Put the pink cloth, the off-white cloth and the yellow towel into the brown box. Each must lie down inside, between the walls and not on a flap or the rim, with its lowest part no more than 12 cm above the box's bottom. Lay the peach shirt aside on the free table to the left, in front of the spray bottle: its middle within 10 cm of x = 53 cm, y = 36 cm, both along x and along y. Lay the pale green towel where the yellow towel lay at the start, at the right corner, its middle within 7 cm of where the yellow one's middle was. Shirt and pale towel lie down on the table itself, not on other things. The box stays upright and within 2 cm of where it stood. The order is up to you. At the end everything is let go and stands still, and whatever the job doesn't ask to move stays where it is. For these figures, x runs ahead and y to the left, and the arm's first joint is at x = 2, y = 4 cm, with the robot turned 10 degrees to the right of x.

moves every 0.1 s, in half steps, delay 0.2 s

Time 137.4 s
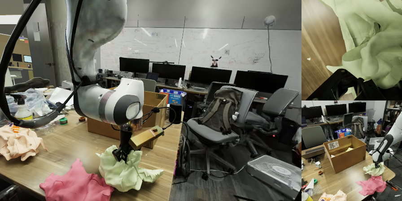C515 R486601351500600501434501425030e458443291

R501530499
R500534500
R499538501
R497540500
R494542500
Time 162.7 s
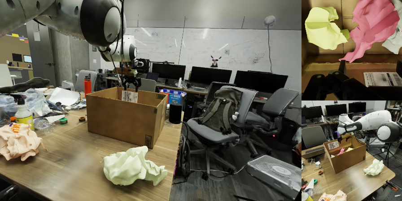C515 R470545459507597524404500529081e454473324

R492506479
R494510489
R493504496
R494498500
R497494503
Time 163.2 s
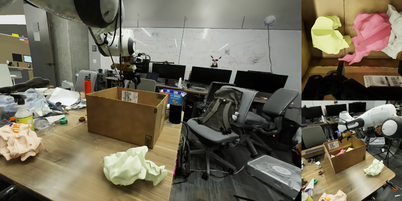C515 R468542453507598521404501529083e454466320

R500494503
R501496501
hold
hold
hold
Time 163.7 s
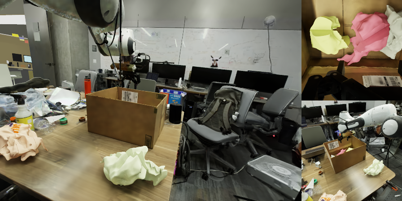C515 R468542453506597521404500528083e454466319

hold
hold
hold
hold
hold
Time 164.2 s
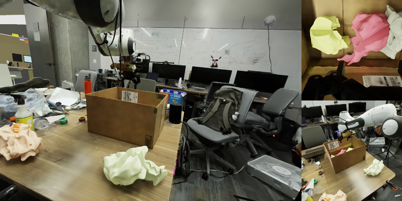C515 R468542453506597521404500528083e454466319

hold
hold
hold
hold
hold
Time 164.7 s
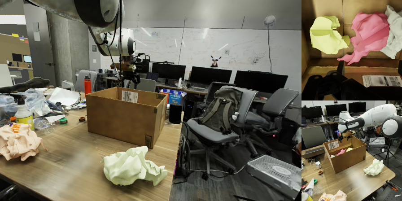C515 R468542453506597521404500528083e454466319

hold
hold
hold
hold
hold
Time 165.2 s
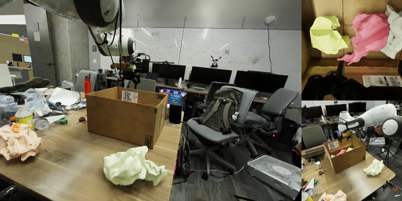C515 R468542453506597521404500528083e454466319

done
